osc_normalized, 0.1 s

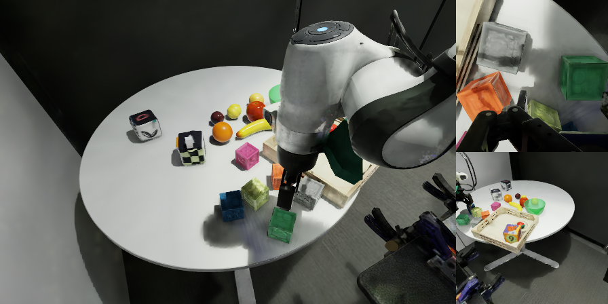R 388 310 103, -1 1 -100, -65 76 1, 80. Camera 163 535 554, 65 -26 -71, -44 -90 -8

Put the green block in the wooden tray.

[-0.015, 0.024, -0.008, -0.001, -0.001, 0.004, -0.81]
